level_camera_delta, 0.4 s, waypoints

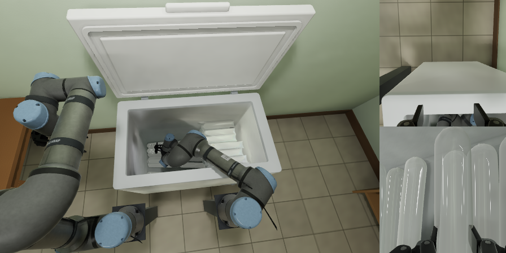R -172 1602 328, -26 86 -43, -4 44 90, 40. L -434 778 228, 0 100 0, -10 0 99, 64. Camera 1688, 5 92 39, 100 -5 0

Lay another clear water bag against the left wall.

R499513500499500500517 L500500500500500500499
